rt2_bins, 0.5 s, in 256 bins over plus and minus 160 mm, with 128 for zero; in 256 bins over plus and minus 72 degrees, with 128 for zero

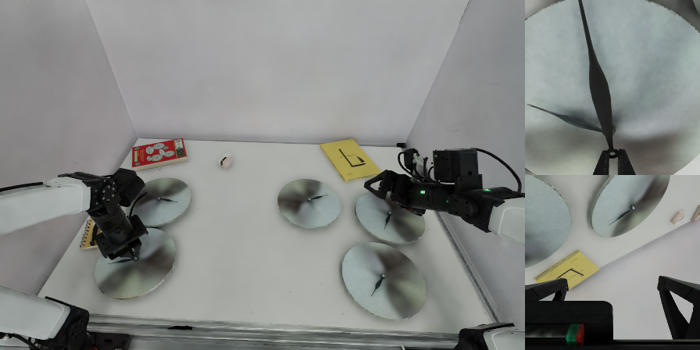R 343 -276 184, 65 45 -61, -9 85 52, 96. L 208 352 64, 3 -1 -100, 68 -73 3, 9. Camera -148 9 691, 73 3 -69, 5 -100 1

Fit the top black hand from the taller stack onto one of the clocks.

0 128 128 128 128 128 128 0 126 128 120 129 133 128 255
